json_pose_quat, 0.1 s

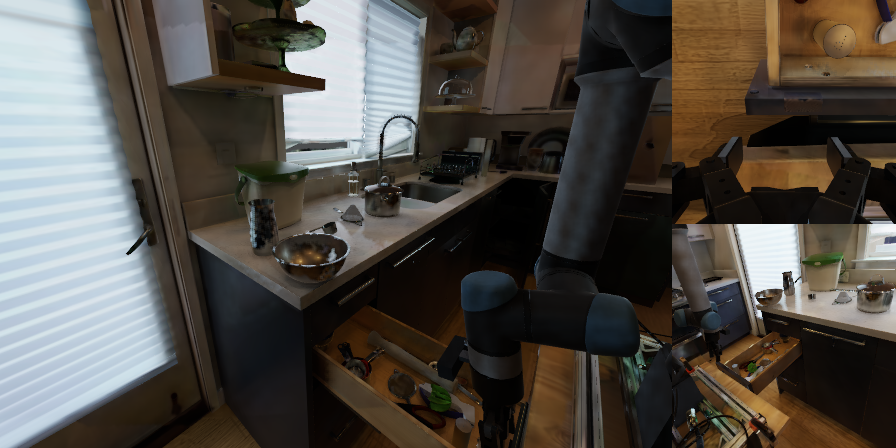R 244 180 -142, -26 0 -97, 0 -100 0, 67. Camera 255 604 367, 62 -70 -34, -75 -66 1
{"arm": {"position": [0.244, 0.180, -0.142], "rotation": [0.001, 0.991, 0.001, -0.131], "gripper": 0.067}}

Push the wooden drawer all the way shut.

{"arm": {"position": [0.245, 0.180, -0.141], "rotation": [-0.001, 0.991, 0.001, -0.133]}}
